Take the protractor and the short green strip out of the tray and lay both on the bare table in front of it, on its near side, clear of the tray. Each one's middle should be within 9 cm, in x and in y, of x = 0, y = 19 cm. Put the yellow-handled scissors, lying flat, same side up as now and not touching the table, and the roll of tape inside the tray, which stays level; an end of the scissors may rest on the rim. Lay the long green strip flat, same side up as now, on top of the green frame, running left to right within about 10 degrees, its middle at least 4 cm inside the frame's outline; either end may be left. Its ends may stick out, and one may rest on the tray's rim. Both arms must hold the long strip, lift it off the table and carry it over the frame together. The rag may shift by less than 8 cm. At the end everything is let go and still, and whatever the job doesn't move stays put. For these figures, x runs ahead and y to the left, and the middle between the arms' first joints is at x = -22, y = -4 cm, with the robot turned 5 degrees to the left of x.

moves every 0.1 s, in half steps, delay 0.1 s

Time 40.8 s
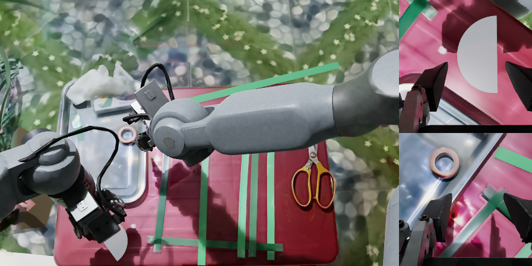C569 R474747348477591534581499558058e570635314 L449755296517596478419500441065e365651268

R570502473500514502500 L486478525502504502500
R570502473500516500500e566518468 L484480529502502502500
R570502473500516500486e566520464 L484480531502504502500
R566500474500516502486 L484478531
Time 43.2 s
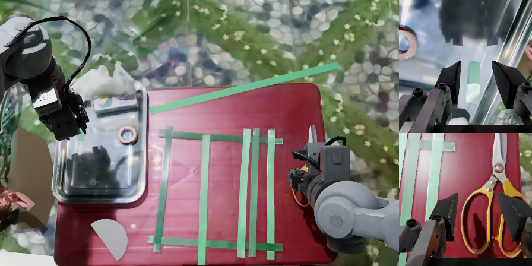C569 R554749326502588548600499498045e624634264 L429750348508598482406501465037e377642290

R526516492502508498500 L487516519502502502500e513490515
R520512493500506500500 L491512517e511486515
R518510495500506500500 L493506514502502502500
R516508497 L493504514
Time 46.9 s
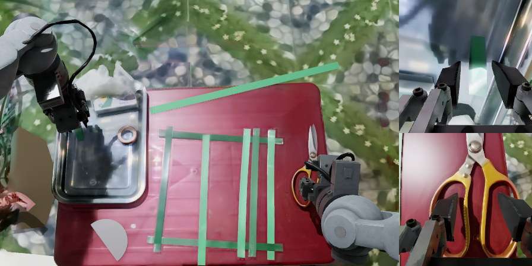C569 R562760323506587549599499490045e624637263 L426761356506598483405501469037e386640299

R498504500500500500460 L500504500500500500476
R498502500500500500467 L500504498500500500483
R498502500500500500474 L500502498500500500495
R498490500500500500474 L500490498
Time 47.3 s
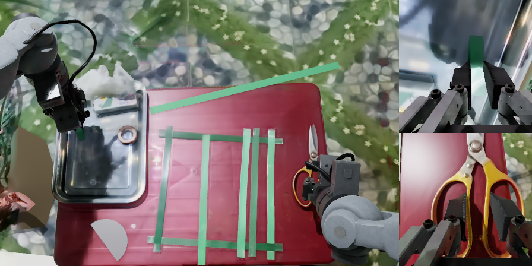C569 R562760323506587549599499490026e624636263 L426761356506598483405501469017e386640299

R498476500500500500474 L500478498
R498454500 L498458500e488466499
R496440504 L492444503500500500506e482458495
R494458504 L490462503
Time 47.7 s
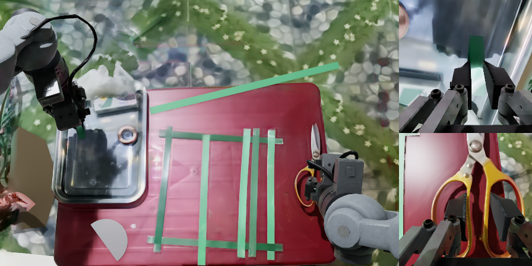C569 R563755323506587548599499490027e625634261 L427755356506598483405501469017e385637299

R494482504 L494488498
R498496502 L494500496
R500496502 L494500496
R498496502 L494500496
R498496502 L494500498
R498498502 L494500498
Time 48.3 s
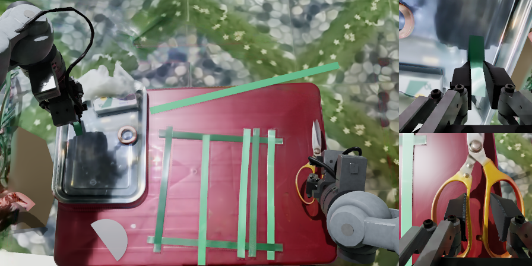C569 R562751323506587549599499490027e626633259 L427752356506598483405501470017e384634299

hold
hold
hold
hold
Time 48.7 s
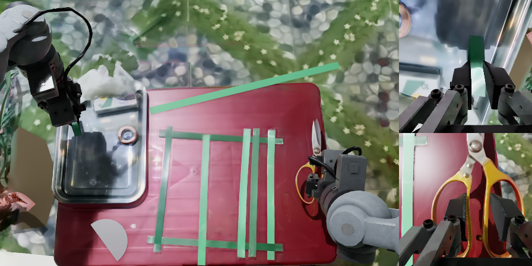C569 R562751323506587549599499490027e626633260 L426752356506598483405501469017e383634298

R480492501500496500490 L503490482500488500500
R458484505500494500490 L504482462500476500500
R438482506500490500490 L506482443502470500500
R432484506500488500490 L512486431500466498500
R458492503500492502490 L513492451500482498500
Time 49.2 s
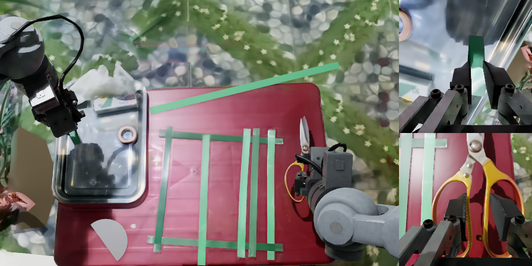C569 R554749324504587549600499494027e624635264 L426750348509598485413500452017e377632292

R454494503500492502490e487522517 L511496455500482500500
R442496504500492500490 L510496441500470500500
R448498503500492502490 L505498454500480498500e469508462
R450500503500492500490 L513500449500480498500e471512460
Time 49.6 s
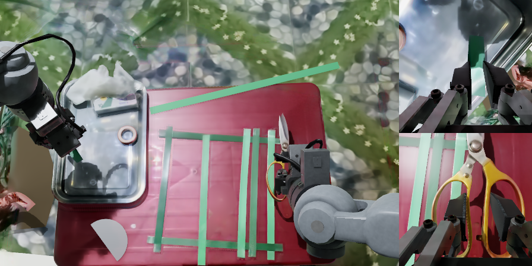C569 R544747325501587549600499500027e621639269 L426749337511598486422500437017e370631284

R442502504498490500490 L512498441500470500500
R450502503500492502490 L509498451500480498500
R458502507500494500490e479530519 L513498451500480498500
R444504508500492498490e470538526 L508498439500470500500
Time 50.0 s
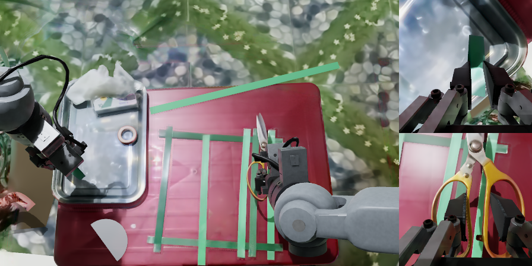C569 R534747326498587549600500506027e616642275 L428749328514598489434501425017e364632277

R452502505500494500490 L509500449500480500500
R454502503500492500490 L511498447500480498500
R444504506500490500490 L510498439500470498500
R452502503500492500490 L507500449498480500500e483510459
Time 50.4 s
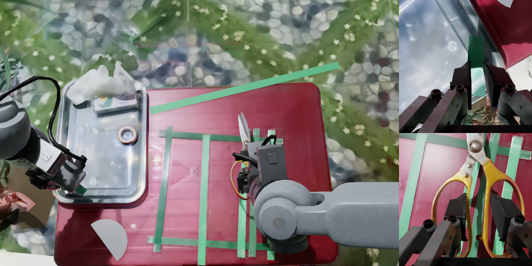C569 R521747327494587548599500513027e610648281 L428749315516598493453501412017e359632267

R456502507500494500490 L511500449500480500500e485510459
R442504508500492500490 L508498441502468500500
R452500507500494500490e471526516 L507498449498480498500
R456502507500494498490e471528512 L513498451498480498500
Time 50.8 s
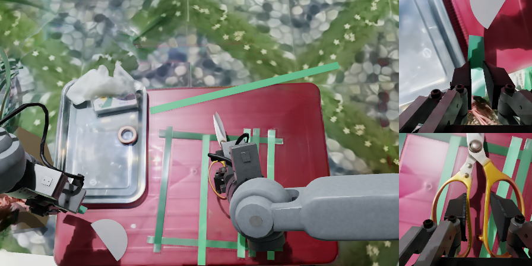C569 R511747328492587548598500518027e603652287 L429749304517598494468500405017e356633258

R442504508500492500490 L506502443500468500500
R452502505500492502490 L507502449500480500500
R458502505500492500490 L507510457500480498500
R442504506500490498490 L505518458500468500500
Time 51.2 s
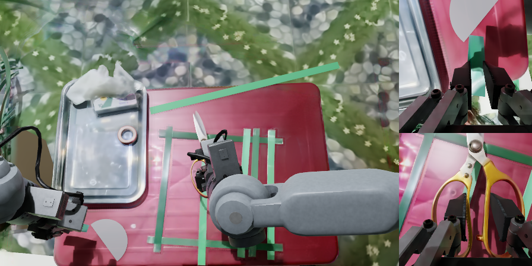C569 R503747328489587548597500522027e598656290 L430750297518598498484501401017e354632253

R452500505500494500490 L502514464498480500500
R456502509500494500490e469520512 L506522476500482500500
R445504510500492500490 L503536480500470500500
R452502503500494500490 L501528478498480500500
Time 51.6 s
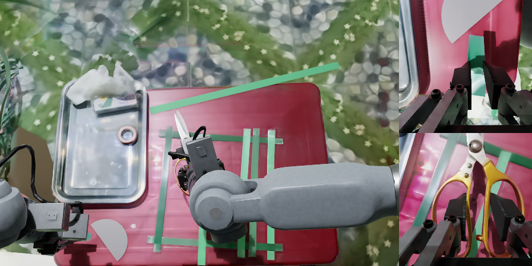C569 R492747329487587547596499528027e591659294 L431754290518598502503501400017e353633249

R456502505500494500490 L500520494500488500500
R442504508500490500490 L500524504500486500500
R452500505500492500490 L500520500500492500500
R454502509500494500490 L502514504
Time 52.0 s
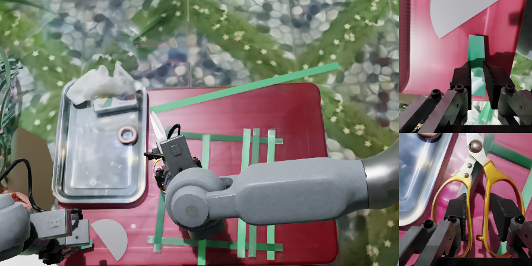C569 R481747330484587546594500534027e582662297 L430759288518598502514500401017e354635249

R443504510500492498490 L504512504
R454500507500494500490 L504510504
R454500507502494500490e466516504 L504504502500502500518
R443504510500490500490e456520505 L504502504500502500518
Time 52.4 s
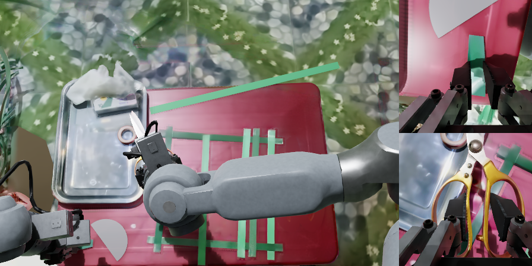C569 R472747331482587545592499538027e574663300 L430761288518598503514500401018e354636249

R452502503500492502490 L504502502500500500514
R456502507500494500490 L504500504
R442506506500492498490 L504500502
R452502503500494500490
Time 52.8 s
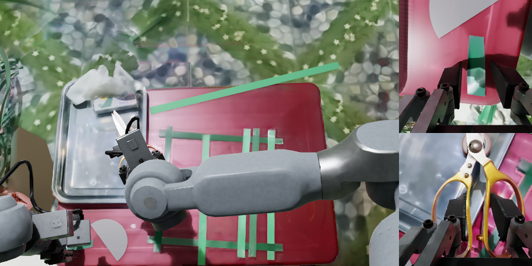C569 R462747332479587544590499544027e567665301 L430761288518598503514500401034e354636249

R456510509500494500490 L500478502
R445520510500490500490 L496456500
R456512505500492500490e468514496 L494466502
R478518505500494498490e482514493 L484466501
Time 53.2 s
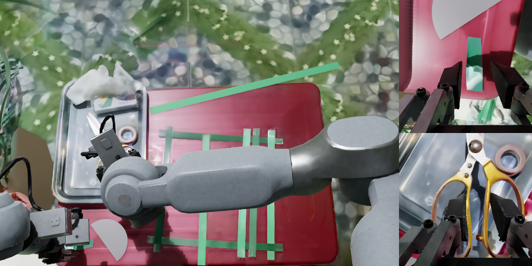C569 R450749333476587543587500550026e558666303 L431757288518598503514500401034e353634248

R480526505500494500490 L476462500
R474524502500494500490 L476460502
R484522501500496498490 L484468501
R488522501500496500490 L484480501
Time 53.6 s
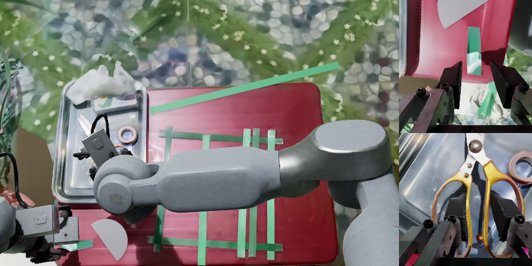C569 R446752334475587542585499553026e555668303 L427750288518598502514500401034e352630242

R494524500 L484488501
R498524498498496500490 L484492501
R496520496 L486492501
R498516500 L488494501
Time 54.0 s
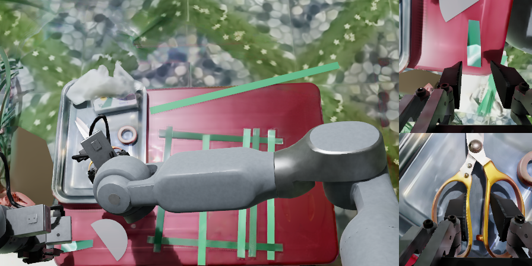C569 R445756334473587541583500555026e553669302 L425748287518598502514500401034e351628239

R498516498500498498490 L488494501
R496516498 L488494501
R496516498 L488494503
R498512498 L490494503
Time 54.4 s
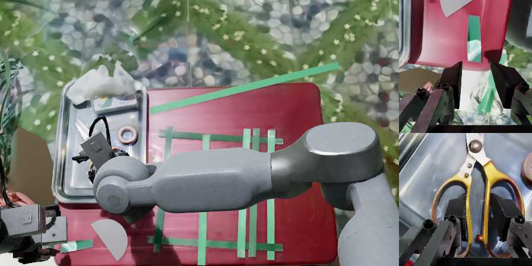C569 R444758334473587541583499556026e552669302 L423747287518598502514500401034e351627238

R498506496500498500515 L492496503
R500504496500498500515 L494498500
R500504496500498500513 L496498500
R500504496 L496498500
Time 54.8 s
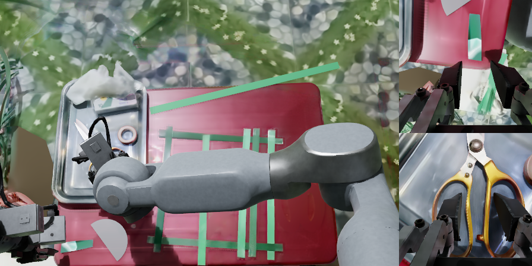C569 R444759334473587541583499556038e552669302 L422747287518598503514500401034e351626237

R500504496
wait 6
R508472503496492498500 L511500515
R514442507492486495500 L522500533
R509444517496490496500 L522502529
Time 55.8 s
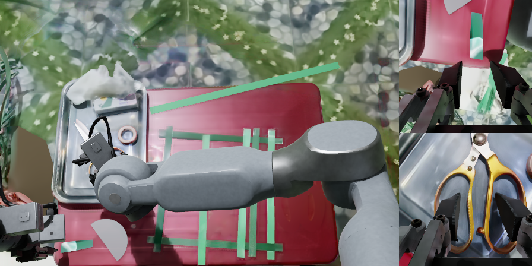C569 R445757333473589537580499560040e553667303 L423747289518598503515500401034e351627238

R523458523496488496500 L520502527
R547470521492482493500e534424536 L524504531500498500500
R559462538493482490500e537406542 L531502538
R563474538495482490500 L529502540
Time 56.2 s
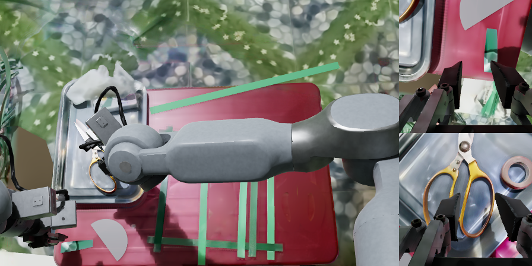C569 R451749337473592529573500568040e559656309 L427747295518598503515501401034e352630246

R566490536493484492500 L531502544500498500500
R573498537493486490500e533434516 L531504544
R544498529498494494500e509438517 L514502527
R546498529500494494500 L512502527
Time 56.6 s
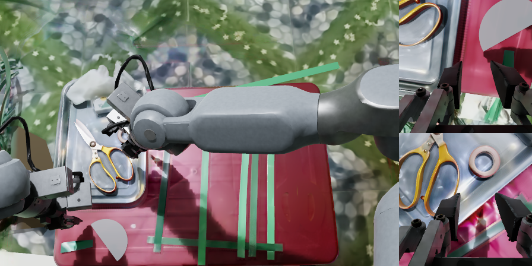C569 R463747343475594521565500576040e566643313 L434747303519598504517501401034e356629259

R558502526495486492500 L522504531498498500500
R575500541495486490500e503412518 L529502544
R550498535499494492500e491426515 L514504525
R548498533499492492500 L516504525
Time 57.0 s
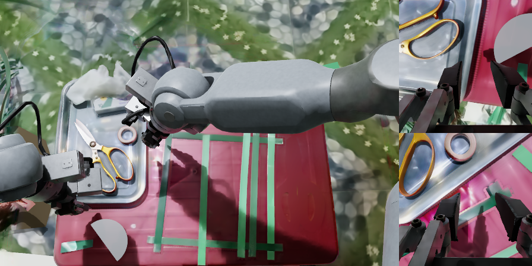C569 R474747347477596516558500581040e567630315 L438747310519598504517501402034e359627268

R554500525495486492500 L524504531
R573498541497488490500 L531502544500500500500
R548498531500494494500e486448505 L516504527
R546498529498494494500e482452505 L516504529
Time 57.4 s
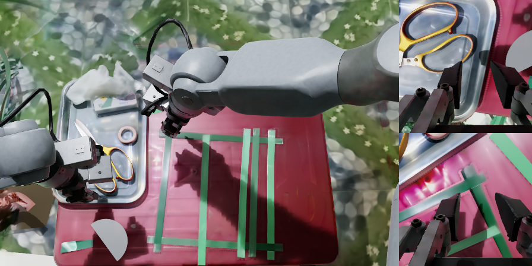C569 R484747352481597511551500586040e567621316 L442747316519598504518500402034e363626276

R556500530495486490500 L526504534500498500500e531482550
R575500545499486488500 L533502544e540478560
R546498529500494494500 L514502529
R542498525498494494500e474462504 L514504527
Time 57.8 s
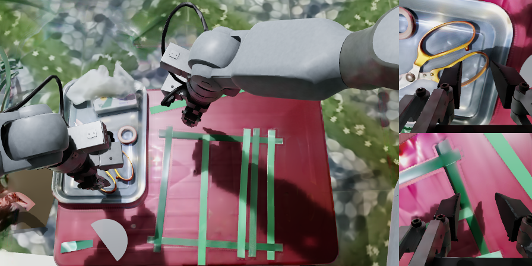C569 R494747357485599507544500590040e564614317 L447747322519598504519501402034e369624284

R554498531497488492500e466458504 L524504533498498500500
R575496547501484488500 L533502542e546480553
R550498531499492492500 L518502527e539468544
R542498527500494494500 L512502529
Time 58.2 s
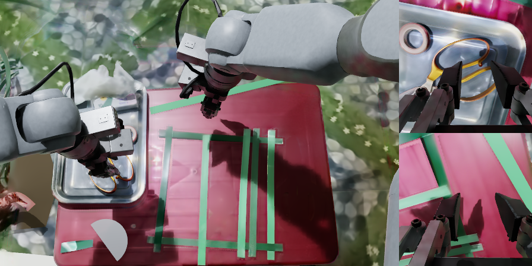C569 R505748362490599504536500593040e560609317 L452747328520598504520500402034e374623290

R552498531497488492500 L520506533500498502500
R571498542499486490500e484490501 L533502544
R542496531502492494500 L520502527e540474535
R542496527501492492500 L518502527e544466537
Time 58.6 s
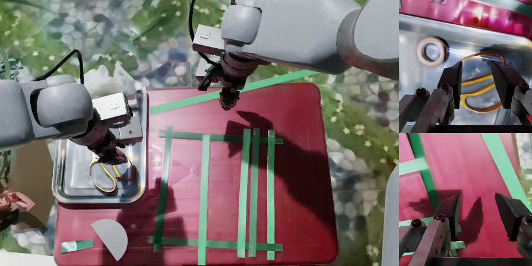C569 R515748366495600501528500596040e559608318 L456747335520598505521500402034e380621296

R552498529499486492500 L518504535
R569498540499486490500 L527502546500498500500
R544498529499494492500 L520502529
R540500527500492494500 L522502529e546474529
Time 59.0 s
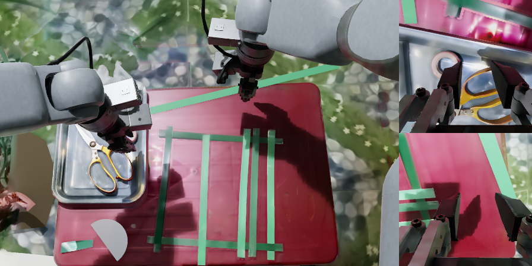C569 R525748372500600500520500598040e557608318 L460748342520598505522500403034e388617302

R552500529499486492500e510518499 L528504532e558470536
R573500537501486488500e518522499 L525500548502500502500
R538498524500494496500 L512502529
R534498524500494496500 L518504525e541486519
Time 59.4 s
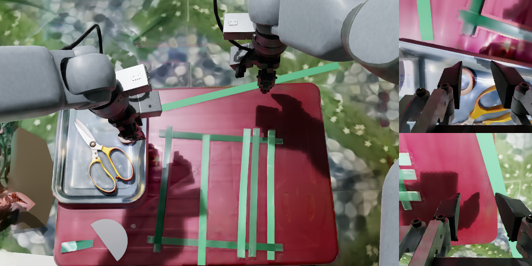C569 R537748377507600499511500599040e558611318 L465748349520598505523500403034e397614308

R552500531499488492500 L528504532500500500500e556484526
R569500538501486490500 L529500546
R542498525502492494500e518518499 L512502531
R542498523502492494500e522522497 L518504527500498502500
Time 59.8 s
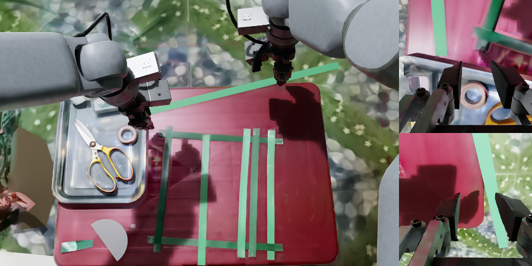C569 R546748381512599500503500600040e558614318 L469748354520598505524500403034e404613311

R548502527502488494500 L528506532e547500519
R564500534501486492500 L537504542500498500500e555502520
R542498523500492494500 L516502531
R544502525501492492500 L514508527
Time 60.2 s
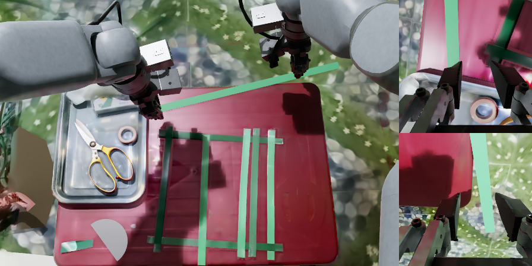C569 R557748386518598501494500600040e560618318 L474748362520598506526501403034e412614314

R552506529503486490500e512532497 L522516527
R558508528501486490500e516534495 L528516530500498500500
R533506520500494498500 L518510527
R523512519502494496500 L515512519
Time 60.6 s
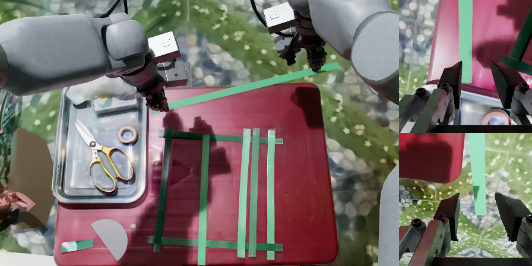C569 R567750391523597503485500599040e561623318 L478751366520598506527500404034e417617316

R519520515504490494500 L515516515
R517524511504490494500 L517516513
R515520509502492496500 L515512511
R511514509502494496500 L513510509
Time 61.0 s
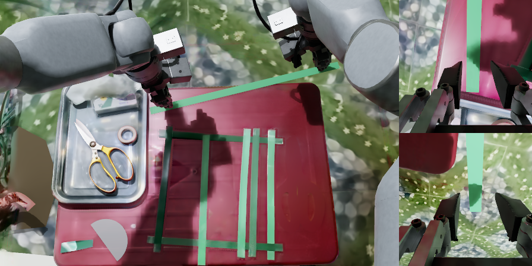C569 R570753393527596506480500598040e560627317 L479753369520598506527500404034e419620316

R509510509 L510508505500500500500
R505508508502496498500e508520495 L510508505
R507508508e510518495 L512506505
R500510504500498502500 L512506503
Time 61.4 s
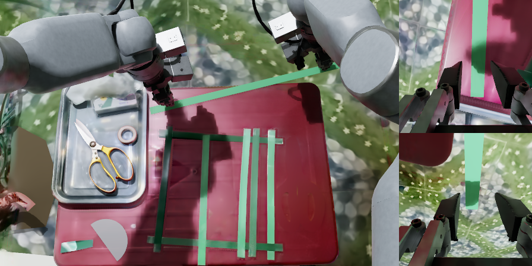C569 R573755394529595508476500597040e560631317 L480755371520598506528500404034e421622317

R506508506500496498500 L512506503
R504506506 L510506501
R500504502 L510502499
L508500499
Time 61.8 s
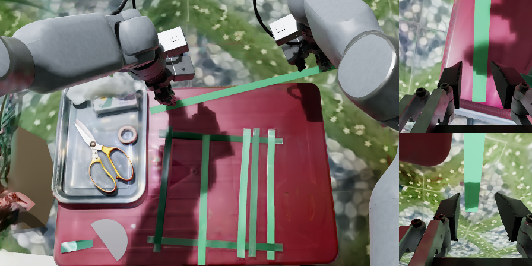C569 R574757394530595508474500597040e560633317 L481756371520598506528500404034e422623317

L508500499
L508500499
L508500497
L504502498
hold
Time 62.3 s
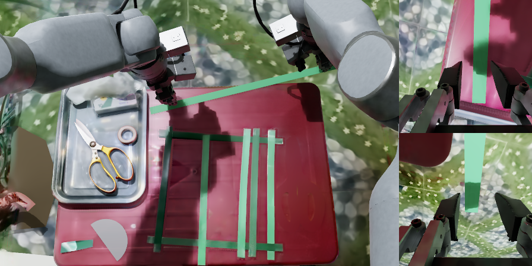C569 R574757394530595508474500597040e560633317 L481756371520598506527500404034e423623317

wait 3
R500502500 L502504498
R502506498 L504508498
R502510498 L504512498
R502510496502502500500 L502508500
R502508496e512504497 L502508498
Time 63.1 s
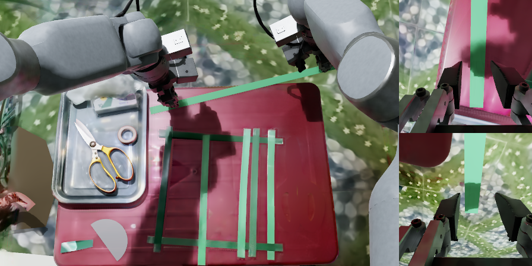C569 R574758394530595508475499597040e560634316 L482757371520598506527500404034e423624317

R501510492 L502510498502502498500
R499512492 L504512496e492516499
R499512492 L498508498
R502510496 L496506500
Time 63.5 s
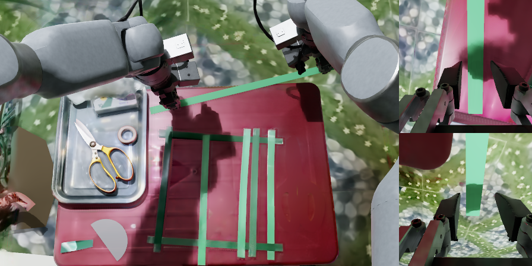C569 R574760394530595509475499597040e561635316 L484759370521598506525501403034e424626317

R500512498 L492508503
R498514498 L492508501
R496508498 L494508502
L494506504
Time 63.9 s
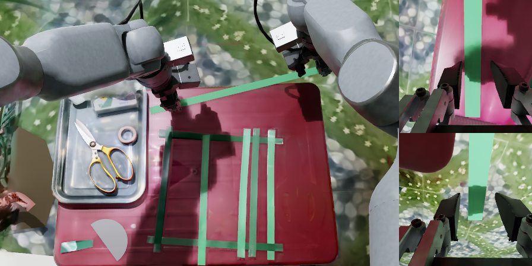C569 R575762393530595509475499597040e561636316 L484761369521598506526500403034e423627317

L494506502
Re510508495 L496506500
R500500500 L500500500
R500500500500500500500
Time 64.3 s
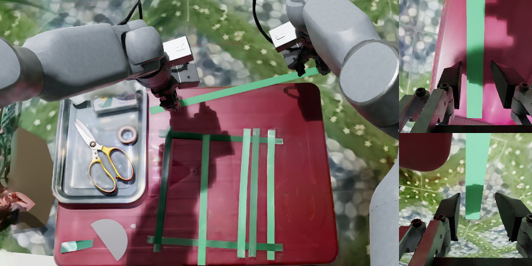C569 R574761394530595509474499597040e561637316 L484761370521598506526500403034e423628317

R504498502
R502498504
R500498504 L498502500
R500500504
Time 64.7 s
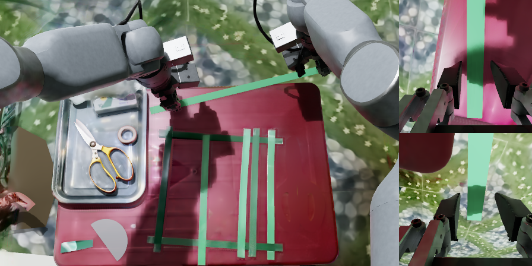C569 R574762394530595509475499597040e561637315 L484761370521598506526501403034e423628317

R500502502500498498475 L498504500500500500479
R502502500500498498475 L500504500500500500479
R500502500500500500482 L500504500500500500485
R500500500500500500495
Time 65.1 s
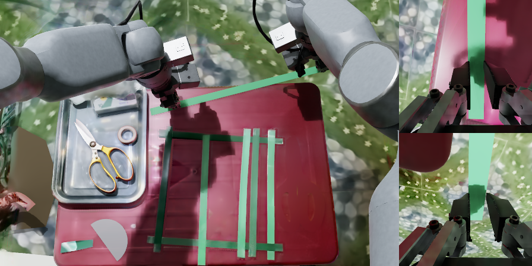C569 R575762394531595509474499597019e561638315 L484762370521598506526500403018e424628317

R504494502 L502498502
R508488503 L506492504
R512484503 L510486503500500500506
R514480503 L512482503
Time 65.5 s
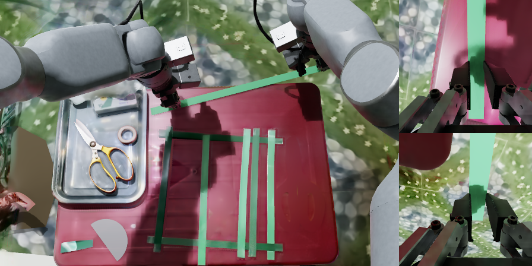C569 R575761394531595509474499597018e562637315 L484761370521598506526500403018e424628317

R512472501 L510472503
R508464501 L506462502e484484499
R504474502 L504474502e484490497
R500490500e514496497 L500490500
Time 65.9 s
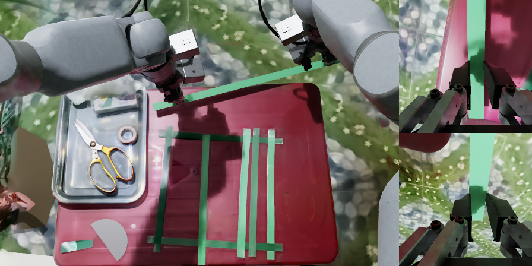C569 R577755395531595509474499597018e564632316 L486756371521598506526501403018e423625317

Re510504497 L496500498
R498502496 L496498500
L496498500
L494498500
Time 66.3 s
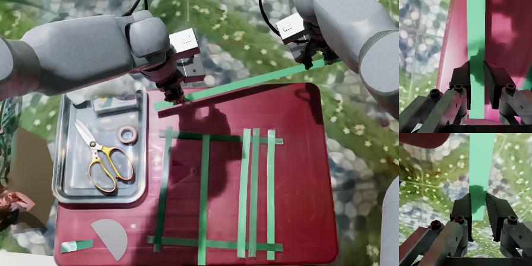C569 R577755395531595509474499597018e566632316 L487755370521598506526501403018e423625317

L496498502
hold
hold
hold
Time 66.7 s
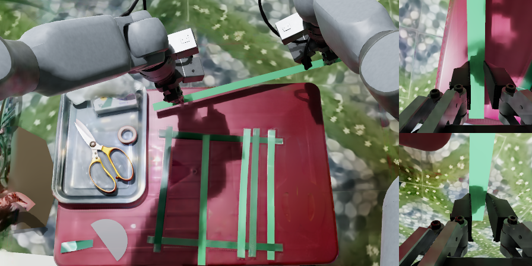C569 R577755395531595509474499597018e566631315 L486755370521598506526500403018e422625317

R503498486500502500500 L500496494500502500500
R504494472500504500500 L499494486500504500500
R502492462500506500500 L497492480500506500500
R499490460 L494494476500506502500
R499492456500504502500 L494494474500508502500
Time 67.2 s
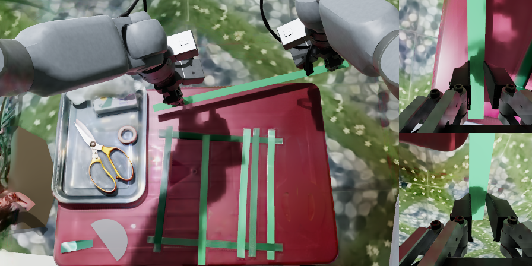C569 R578753389531595508478499597018e571627315 L486753368522597505523500403018e421623317

R499494452498506502500 L496496472500508502500
R497496448498506500500 L494498470500508500500
R499498448500506500500e543482483 L494500468500508500500
R498500442500506502500e547486479 L494502466500508502500
